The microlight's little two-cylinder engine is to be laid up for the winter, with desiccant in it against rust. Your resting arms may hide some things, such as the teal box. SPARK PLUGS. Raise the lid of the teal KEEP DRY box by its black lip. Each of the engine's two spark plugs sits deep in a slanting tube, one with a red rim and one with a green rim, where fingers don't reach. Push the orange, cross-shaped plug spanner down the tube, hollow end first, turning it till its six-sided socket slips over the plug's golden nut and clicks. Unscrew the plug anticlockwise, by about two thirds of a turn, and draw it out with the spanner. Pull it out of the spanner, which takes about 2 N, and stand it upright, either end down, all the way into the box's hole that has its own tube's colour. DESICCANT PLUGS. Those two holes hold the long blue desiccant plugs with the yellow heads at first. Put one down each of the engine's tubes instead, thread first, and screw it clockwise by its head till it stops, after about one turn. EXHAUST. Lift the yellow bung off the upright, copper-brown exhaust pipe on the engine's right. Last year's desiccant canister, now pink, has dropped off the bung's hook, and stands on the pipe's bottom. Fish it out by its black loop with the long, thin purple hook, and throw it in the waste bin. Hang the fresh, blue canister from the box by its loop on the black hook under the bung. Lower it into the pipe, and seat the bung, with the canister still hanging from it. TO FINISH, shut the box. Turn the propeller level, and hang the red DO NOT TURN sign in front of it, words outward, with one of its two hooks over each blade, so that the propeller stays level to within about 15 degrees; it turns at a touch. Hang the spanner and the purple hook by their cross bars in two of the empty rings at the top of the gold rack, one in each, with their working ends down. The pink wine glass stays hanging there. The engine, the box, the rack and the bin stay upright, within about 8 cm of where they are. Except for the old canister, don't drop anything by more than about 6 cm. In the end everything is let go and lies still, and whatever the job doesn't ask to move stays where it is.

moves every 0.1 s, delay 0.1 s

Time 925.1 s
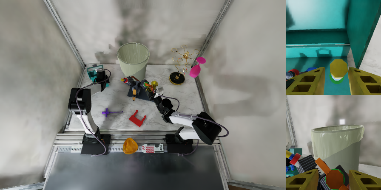C559 R517671373459485590590508542035 L415712421476557579596500530027

R499502500
hold
hold
hold
hold
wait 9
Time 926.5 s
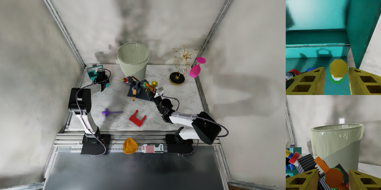C559 R517671374459486590590507542035 L415712422476557579596500529027

hold
R501500500500500500491 L500500501500500500495
R501500500500500500491 L500500502500500500495
R501499500500500500492 L499500503500500500495
R500499500 L499498504
L499497503
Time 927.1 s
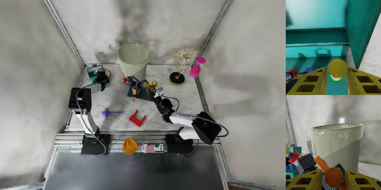C559 R517672374459486590590507542025 L415712422476557579596500529021

L498498502
L498498500
L498498501
L498498501
L498498500
L498498500
L498498500
L499498500
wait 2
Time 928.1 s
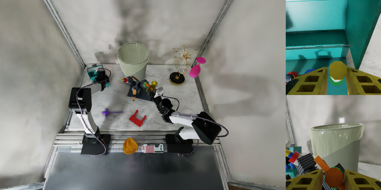C559 R517672374459486590590507542024 L415712423476557579596500529021

R501499500501500501475 L499500499500500500479
R501499500501500501475 L499500499500500500479
R501499500500500501483 L500500499500500500483
R501499500500500501483 L500500499500500500483
R501499500500500501483 L499500499500500500483
R504496495500501500490 L500495498
R507493490499501499490 L500490498499500500490
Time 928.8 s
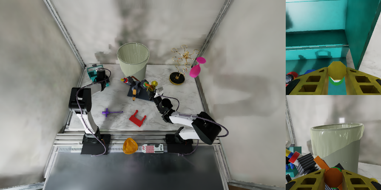C559 R517672374459486590590507542018 L415712423476557579596500529018

R509491486498501498490 L500485497
R510492484497501497490 L500480496498500500490
R510493484497502497490 L500476496
R509493484497502496490 L500471495
R509493485497502496490 L499469495
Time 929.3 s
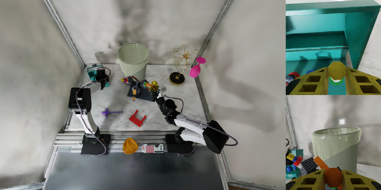C559 R521665368459486590590508542018 L415709423476558578596500529018

R508493485497502496490 L499470495
R505487484499500497490 L500469496
R503481482501499499490 L500469497501500500490
R501487488 L500475496
R499495493 L501482495
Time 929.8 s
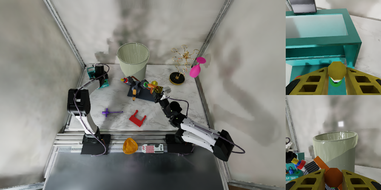C559 R525657362460484590590510542018 L415701424476557578596500529018

R496503499499500496490 L501488494
R495505499498500496490 L501489495
R495503499499499497490 L501488495
R495502499 L501487496
R496500499 L501487497
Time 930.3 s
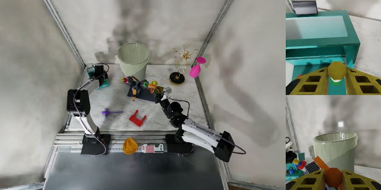C559 R525657361460485591591509541018 L415699423476558578596500529018

R497499499 L501490499
R497500500 L501496499
hold
L501503499
L500503500
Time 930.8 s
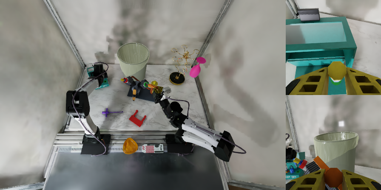C559 R524657361460486590591508542018 L415696423476557579596500529018

L500502500
hold
hold
L500502500
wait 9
R508501499498500504490 L501489490498500500490
R515502499496499507490 L503478480496500501490
R521504498494497510490 L506463473497502504490
R522507497492495511490 L510449470499505507490
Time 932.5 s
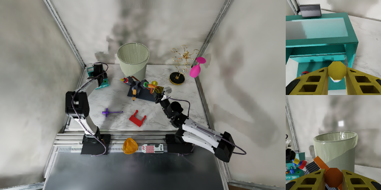C559 R528655361462484591591513540018 L415694418476560577596501529018

R519511496491494511490 L519448464501510511490
R516516496490493510490 L526455456500514514490
R516518497490493509490 L531467446498517517490
R516518497490493509490 L532481439495518518490
R515518497491493509490 L531488439494518520490
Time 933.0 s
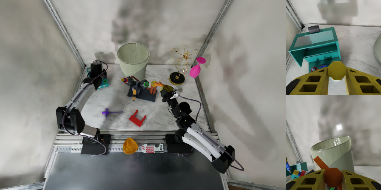C559 R538652361464481592588527540018 L424672405482551584598511514018

R514518497491493510490 L529488440495518520490
R514517497491492510490 L529485443497517520490
R514516496491492510490 L529483446499516520490
R514515496491492511490 L533485451500515520490
R513514496491491511490 L536488455501515520490
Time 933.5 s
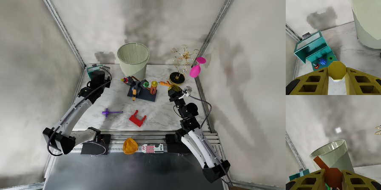C559 R550650360468479592582542538018 L442658381497544590594532488018

R521511499493498509490 L543491461502516520490
R530508502495504507490 L547490466503517519490
R519508501496502505490 L554490470504518517490
R507507499497499504490 L560488474505519515490
R496507497498495503490 L565495479505518516490
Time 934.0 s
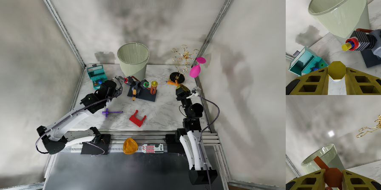C559 R562650361477480595582549530018 L463655366515540590580549465018

R494506496498495502490 L568503482504518517490
R495506497498496501490 L570507484505518517490
R496506497498497501490 L571504485506519515490
R497507498 L573500488506517510490
R498507500 L575498490506516506490
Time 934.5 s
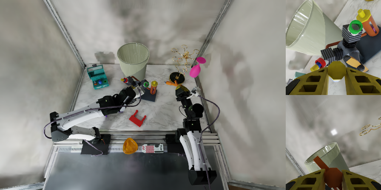C559 R561650360474480594580550533018 L492659357531544584554565446018

R499506501 L562499502505511503490
R500507502 L548502511504506501490
R500506502 L533505518502502500490
R500504501 L527506520501501500490
L518503516
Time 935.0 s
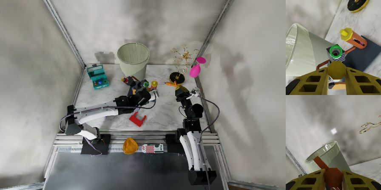C559 R561652360474481595580551532018 L511663358537544582542571443018

L511500511
L508497506
L508496504500501497490
L507496504
L507496504
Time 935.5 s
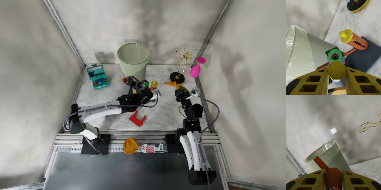C559 R561652360474482595580551532018 L514664360537544582541571443018

L506498504
L504501503
L502502501
hold
hold
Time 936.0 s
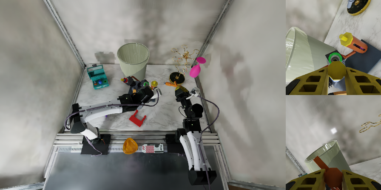C559 R560652360473482595579551532018 L515663361538543582542570443018

hold
L505499505
L510499509501500499490
L515499513501501499490
L515500512
L511499508
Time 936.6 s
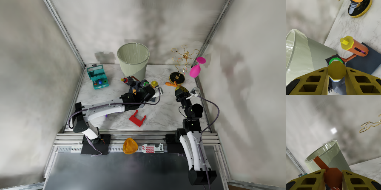C559 R560652360473482595579551532018 L519663365539543582543570443018

L509498507501502499490
L507499507
L507500508
L507501507
L505502506
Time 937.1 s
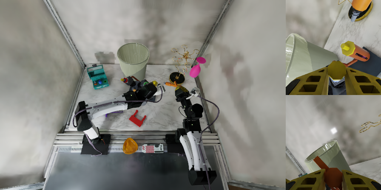C559 R560652360473482595579551532018 L522663368540542582543570443018

L503503506
L501504506
L501504504
L501504502
L501505500
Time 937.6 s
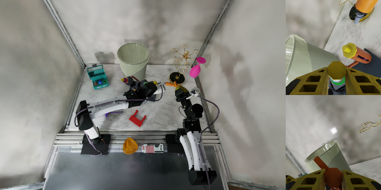C559 R560652360473482595579551532018 L522663370540541582543570443018

L501505500
L501505500
L500506500
L500505500
L500504500
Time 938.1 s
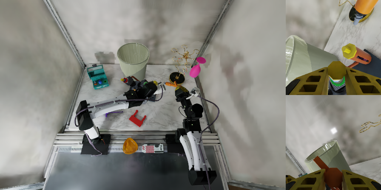C559 R560652360473482595579551532018 L523663370541541582543570443018

L499504500
L499504500
L499504500
L499504500
L500504499
L499504499
L500503499
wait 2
L499503502
